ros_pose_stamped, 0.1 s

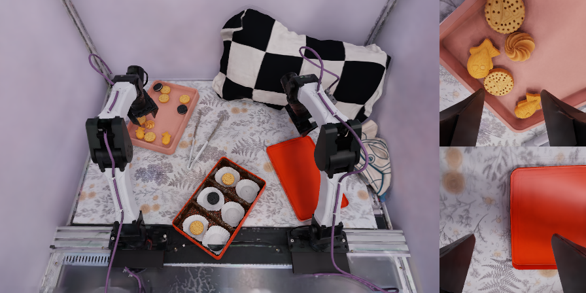R 413 -281 122, 14 -48 -87, -95 -30 1, 89. L 457 333 102, 27 18 -94, 62 -78 3, 62. Camera -180 6 971, 50 2 -86, 1 -100 -2
right_pose: {position: {x: 0.4134, y: -0.2811, z: 0.1224}, orientation: {x: 0.782, y: -0.569, z: 0.203, w: 0.156}}
right_gripper: {position: 0.0892}
left_pose: {position: {x: 0.4575, y: 0.3330, z: 0.1023}, orientation: {x: -0.930, y: -0.327, z: -0.162, w: 0.041}}
left_gripper: {position: 0.0617}

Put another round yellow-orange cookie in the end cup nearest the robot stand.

right_pose: {position: {x: 0.4133, y: -0.2814, z: 0.1225}, orientation: {x: 0.782, y: -0.568, z: 0.203, w: 0.157}}
left_pose: {position: {x: 0.4803, y: 0.3610, z: 0.0988}, orientation: {x: -0.904, y: -0.391, z: -0.156, w: 0.067}}
left_gripper: {position: 0.0627}
